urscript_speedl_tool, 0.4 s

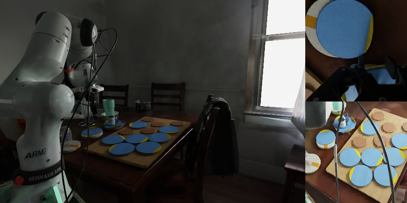R -394 344 1172, 6 100 1, -40 1 92, 41. Camera 437, -1 21 98, 100 4 0

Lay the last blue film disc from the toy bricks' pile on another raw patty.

speedl(in_tool([0.009, 0.001, 0.107, 0.00, 0.01, 0.04]), a=5)
rq_move(137)
